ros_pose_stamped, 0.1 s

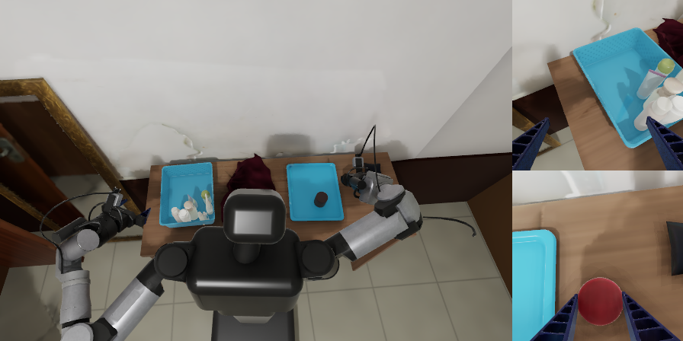R 472 -469 29, 64 0 -77, 0 -100 0, 46. L 239 428 218, 77 -28 -58, -34 -94 1, 103. Camera -195 -33 1263, 49 1 -87, 1 -100 0
right_pose: {position: {x: 0.4719, y: -0.4689, z: 0.0289}, orientation: {x: -0.940, y: -0.001, z: -0.340, w: 0.002}}
right_gripper: {position: 0.0458}
left_pose: {position: {x: 0.2389, y: 0.4276, z: 0.2184}, orientation: {x: 0.875, y: -0.148, z: 0.453, w: 0.085}}
left_gripper: {position: 0.1034}

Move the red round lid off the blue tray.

right_pose: {position: {x: 0.4727, y: -0.4687, z: 0.0265}, orientation: {x: -0.940, y: -0.003, z: -0.341, w: 0.002}}
right_gripper: {position: 0.0009}
